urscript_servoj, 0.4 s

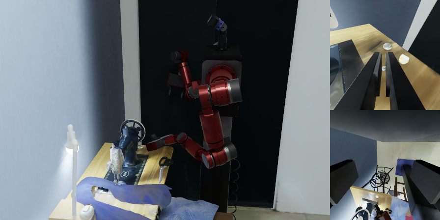R joints 143 -123 102 117 -60 -140 -132, 287 -430 214, 22 -1 -97, -97 -4 -22, 78. L joints -76 -94 154 -86 62 34 -57, 384 39 49, 72 -52 -46, -59 -81 1, 5. Camera 42 1831 932, 13 -93 -34, -99 -14 0
servoj([2.4948, -2.1429, 1.7773, 2.0406, -1.0391, -2.4518, -2.3084]) # right
rq_move(0) # right
servoj([-1.3332, -1.6416, 2.6815, -1.4978, 1.0879, 0.5940, -1.0022]) # left
rq_move(237) # left

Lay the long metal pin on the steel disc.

servoj([-1.3941, -1.8990, 2.6203, -1.1319, 1.4033, 0.7257, -1.3409]) # left
rq_move(245) # left
